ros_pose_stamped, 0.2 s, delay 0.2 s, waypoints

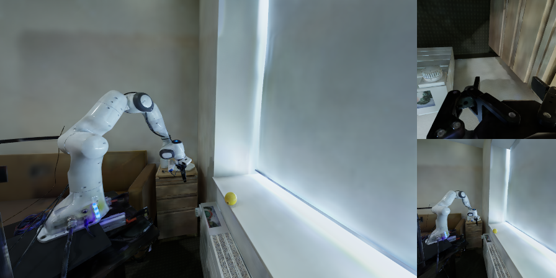R 601 24 364, 30 9 -95, 58 78 26, 89. Camera -115 -781 835, 78 61 -13, 61 -79 0
pose: {position: {x: 0.6011, y: 0.0241, z: 0.3641}, orientation: {x: 0.322, y: 0.934, z: 0.094, w: 0.128}}
gripper: {position: 0.0888}

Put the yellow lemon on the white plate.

pose: {position: {x: 0.5458, y: -0.0790, z: 0.4755}, orientation: {x: 0.333, y: 0.934, z: 0.038, w: 0.121}}
